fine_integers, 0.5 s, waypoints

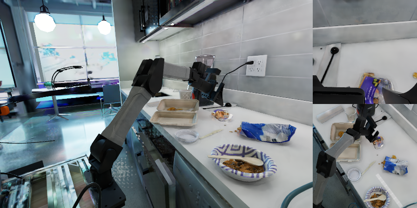R 635 14 81, 80 -36 -48, -42 -91 -2, 74. Camera -103 -444 283, 58 78 -23, 80 -60 -4
63496,1447,8098,24796,-5563,14820,7400

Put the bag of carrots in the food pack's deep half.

64300,865,8335,24526,-5828,15238,7382
